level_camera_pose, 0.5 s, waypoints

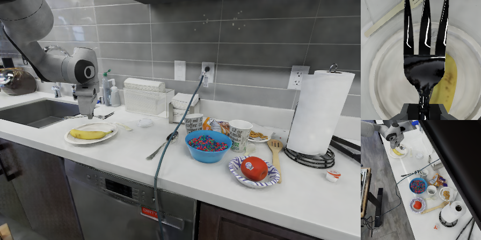R -402 303 771, -8 100 -1, 25 1 -97, 10. Camera 400, 1 38 92, 100 -1 0
R399576443492600499525501403010

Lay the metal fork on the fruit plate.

R394578449490600498519500402002
